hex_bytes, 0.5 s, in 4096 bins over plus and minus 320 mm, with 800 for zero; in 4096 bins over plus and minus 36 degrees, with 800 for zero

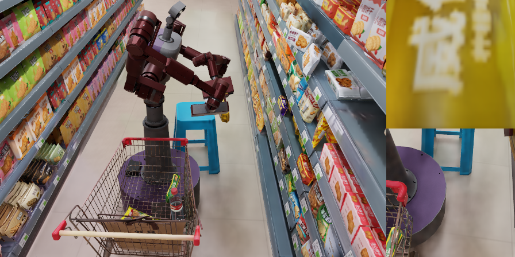R 67 848 1372, -4 63 78, 99 -5 9, 76. L 149 911 1510, 21 68 -70, -98 16 -13, 40. Base. Head -8 34. Camera 921, 0 56 83, 100 0 0

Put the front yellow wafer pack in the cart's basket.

854A5598578C6357682D7801801801800800800A27800800800800800
